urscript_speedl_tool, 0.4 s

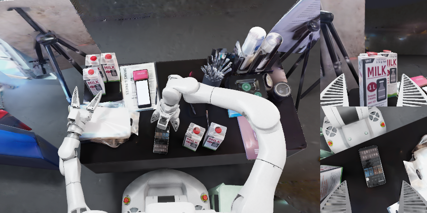R 8 1176 427, -10 99 -7, -94 -7 33, 114. L -383 1170 615, 18 0 98, 98 3 -18, 118. Camera 1324, -1 91 41, 100 1 0

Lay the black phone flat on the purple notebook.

speedl(in_tool([0.029, -0.005, 0.080, 0.11, -0.10, -0.26]), a=5) # right
rq_move(9) # right
speedl(in_tool([0.000, 0.000, 0.000, 0.00, 0.00, 0.00]), a=5) # left
rq_move(0) # left
